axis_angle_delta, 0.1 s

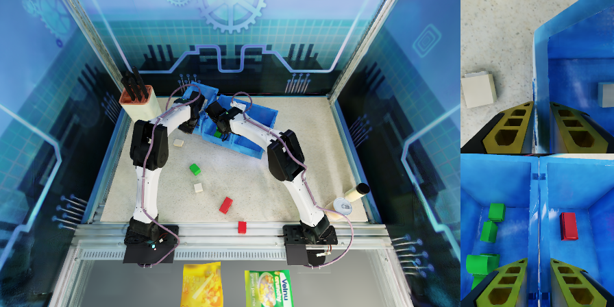R 465 -32 106, 61 -30 -74, -39 -92 5, 23. L 493 214 53, 33 30 -90, 90 -38 20, 14. Camera -113 2 847, 50 0 -87, 0 -100 0

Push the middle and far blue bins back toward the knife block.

right position: 0.3 0.1 0.3; rotation: 0.29 -0.90 -0.33 1.7; gripper: 0.0
left position: -0.3 -0.2 -0.2; rotation: -0.23 0.69 -0.69 1.4; gripper: 0.0
